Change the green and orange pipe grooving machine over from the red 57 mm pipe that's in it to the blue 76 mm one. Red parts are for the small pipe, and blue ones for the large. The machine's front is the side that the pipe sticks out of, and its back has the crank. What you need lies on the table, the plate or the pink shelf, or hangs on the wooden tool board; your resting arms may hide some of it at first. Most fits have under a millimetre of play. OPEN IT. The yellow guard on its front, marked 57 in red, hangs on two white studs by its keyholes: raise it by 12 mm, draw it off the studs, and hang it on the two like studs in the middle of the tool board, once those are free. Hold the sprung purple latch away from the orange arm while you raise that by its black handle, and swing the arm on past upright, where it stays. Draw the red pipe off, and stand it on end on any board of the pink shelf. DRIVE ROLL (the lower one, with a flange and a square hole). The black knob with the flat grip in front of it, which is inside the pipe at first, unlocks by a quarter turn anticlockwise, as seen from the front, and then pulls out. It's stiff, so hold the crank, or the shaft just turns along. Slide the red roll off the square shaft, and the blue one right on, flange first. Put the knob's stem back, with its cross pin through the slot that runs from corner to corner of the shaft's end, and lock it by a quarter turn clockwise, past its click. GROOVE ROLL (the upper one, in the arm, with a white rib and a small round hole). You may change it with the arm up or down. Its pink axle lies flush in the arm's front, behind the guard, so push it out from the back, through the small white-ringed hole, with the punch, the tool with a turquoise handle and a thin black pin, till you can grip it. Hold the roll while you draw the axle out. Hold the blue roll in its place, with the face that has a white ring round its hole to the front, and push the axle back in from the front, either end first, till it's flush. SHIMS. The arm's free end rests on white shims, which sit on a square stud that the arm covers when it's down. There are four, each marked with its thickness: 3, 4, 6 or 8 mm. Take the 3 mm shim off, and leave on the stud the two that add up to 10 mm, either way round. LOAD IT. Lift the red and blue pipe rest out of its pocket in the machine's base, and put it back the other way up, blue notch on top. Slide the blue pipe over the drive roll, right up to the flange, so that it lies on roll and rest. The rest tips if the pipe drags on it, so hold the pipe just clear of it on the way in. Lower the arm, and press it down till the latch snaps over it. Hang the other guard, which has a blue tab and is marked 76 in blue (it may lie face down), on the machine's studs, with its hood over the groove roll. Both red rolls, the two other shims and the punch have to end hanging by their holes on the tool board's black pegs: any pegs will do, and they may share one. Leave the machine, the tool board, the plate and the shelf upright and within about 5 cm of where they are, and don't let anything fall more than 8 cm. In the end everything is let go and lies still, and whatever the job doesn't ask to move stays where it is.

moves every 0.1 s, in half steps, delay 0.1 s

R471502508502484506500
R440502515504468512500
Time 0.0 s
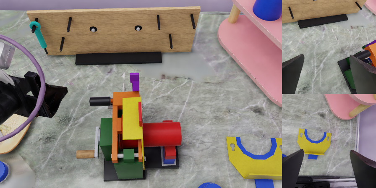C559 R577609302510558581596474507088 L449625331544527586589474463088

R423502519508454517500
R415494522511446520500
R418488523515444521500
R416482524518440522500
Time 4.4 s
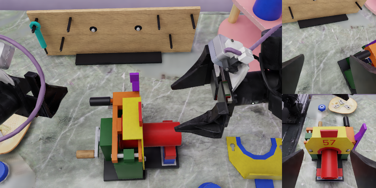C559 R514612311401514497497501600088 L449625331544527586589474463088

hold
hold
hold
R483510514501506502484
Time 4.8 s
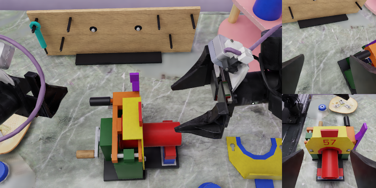C559 R514612311401514497497501600088 L449625331544527586589474463088

R469516522504508502484
R459524528504512502487
R471526528503512500500
R476526522500510500500
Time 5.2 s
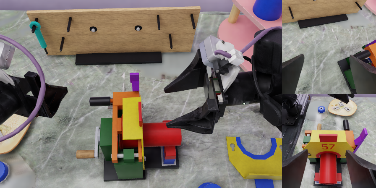C559 R510613311401513496496499600072 L449625331544527586589474463088

R480524514499506498500
R480526504
R480530501494502499500
R486530501494504499500
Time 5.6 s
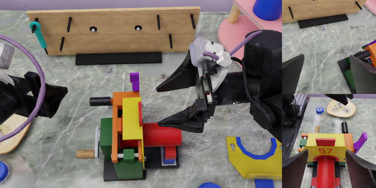C559 R506614312401513497496497600071 L449625331544527586589474463088

R486530501493504498500
R486528501493504498500
R486526501496504498500
R493526503496504498500
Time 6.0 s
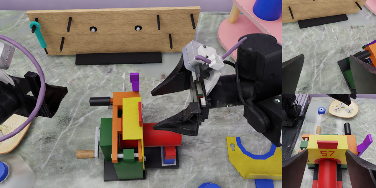C559 R504615311401512495495499600071 L449625331544527586589474463088

R497524505496506498500
R499522506496506498500
R499522506496506498500
R499522506495506497500
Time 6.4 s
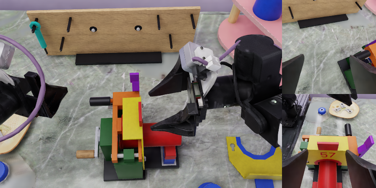C559 R503616311401512494494498600071 L449625331544527586589474463088

R499522506495506497500
R501520504495506497500
R501512504
R500504503
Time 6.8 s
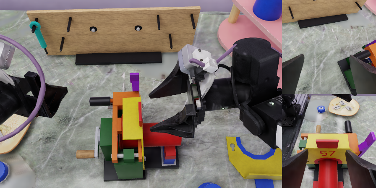C559 R503618311401513496496501600071 L449625331544527586589474463088

hold
hold
hold
hold
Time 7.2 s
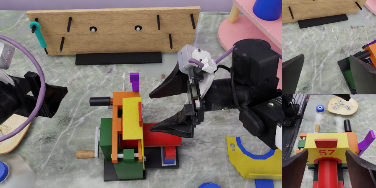C559 R503619312401514497497501600071 L449625331544527586589474463088

R488500504501502502500
R478502510
R473504514501506502500
R476504509500504500500
R483498504
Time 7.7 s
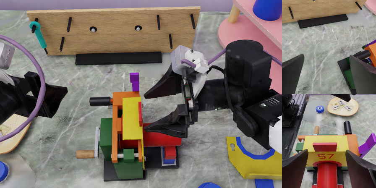C559 R500620312401514497497501600071 L449625331544527586589474463088

R485498497501500502500
R485500497500498500500
R485502494
R485502494499498498500
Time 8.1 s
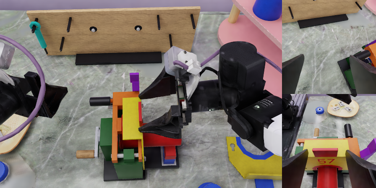C559 R497620312401514497497501600071 L449625331544527586589474463088

R490498498
R496496501
R498494504
R499494506
